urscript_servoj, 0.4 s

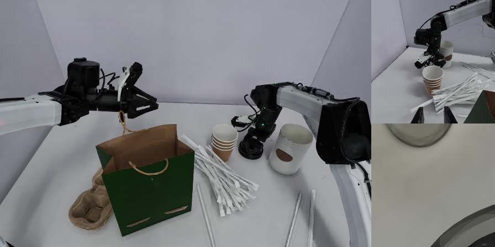R joints 16 138 120 -67 -3 -38, 466 -255 46, 5 7 -100, -81 58 0, 87. L joints -22 95 70 7 52 15, 375 102 289, 23 -95 -21, -97 -24 0, 22. Camera -149 14 676, 75 -1 -66, 2 -100 3
servoj([0.2724, 2.4168, 2.0892, -1.1653, -0.0574, -0.6612]) # right
rq_move(17) # right
servoj([-0.3831, 1.6639, 1.2158, 0.1177, 0.9129, 0.2573]) # left
rq_move(195) # left

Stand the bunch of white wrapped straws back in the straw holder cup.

servoj([0.2760, 2.3203, 2.2741, -1.3853, -0.0611, -0.6559]) # right
rq_move(14) # right
rq_move(193) # left
